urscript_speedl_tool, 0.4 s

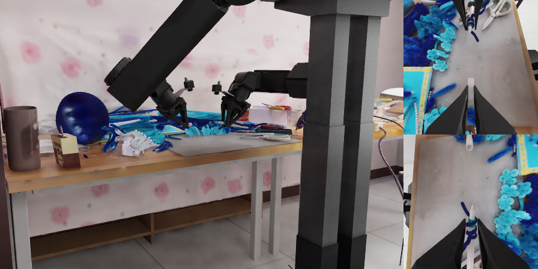R 86 246 1460, -40 86 -30, -48 8 87, 22. L -55 232 1378, 53 79 30, 49 0 -87, 10. Camera 296, 0 19 98, 100 0 0

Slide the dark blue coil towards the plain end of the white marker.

speedl(in_tool([0.116, 0.002, 0.060, 0.01, 0.03, 0.00]), a=5) # right
rq_move(214) # right
speedl(in_tool([-0.055, 0.002, -0.049, 0.00, 0.00, 0.01]), a=5) # left
rq_move(255) # left
